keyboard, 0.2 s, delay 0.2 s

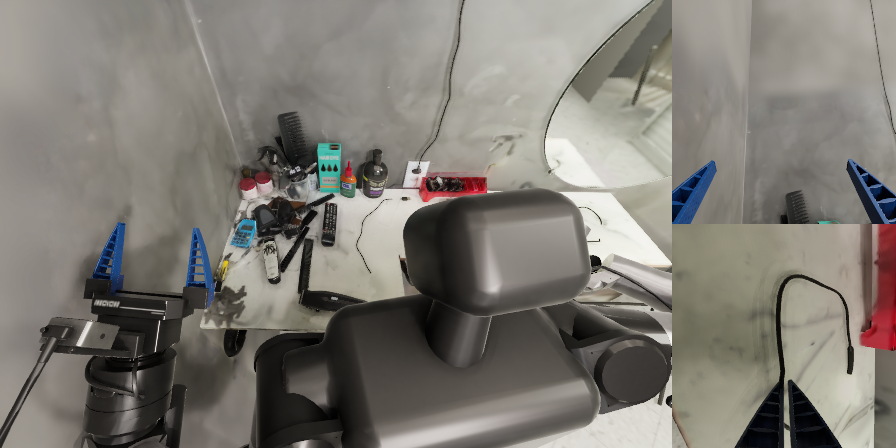R 483 691 518, 3 75 67, 16 -66 73, 3. L -239 295 226, 7 -57 82, 100 0 -9, 101. Camera 722, 0 77 64, 100 0 0

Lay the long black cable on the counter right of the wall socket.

R> x3
